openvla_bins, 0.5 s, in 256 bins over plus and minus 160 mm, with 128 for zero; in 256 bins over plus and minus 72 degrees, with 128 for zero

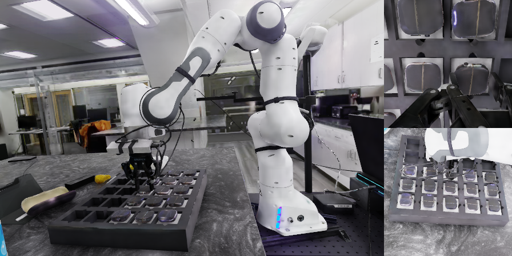R -163 203 724, 8 99 13, -98 6 19, 44. Camera 349, -8 -99 -13

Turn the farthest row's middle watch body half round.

125 113 128 123 62 120 94
